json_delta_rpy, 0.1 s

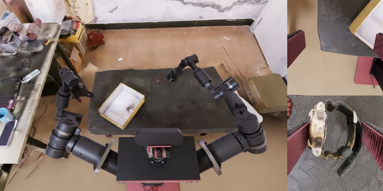R 694 -198 60, 30 9 -95, 32 -95 1, 64. L 383 467 245, 2 -2 -100, 4 -100 2, 86. Camera -170 39 1327, 48 2 -88, -1 -100 -2

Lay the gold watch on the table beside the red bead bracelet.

{"right": {"position": {"x": -0.4, "y": 0.9, "z": -4.1}, "grip": 0.62}}
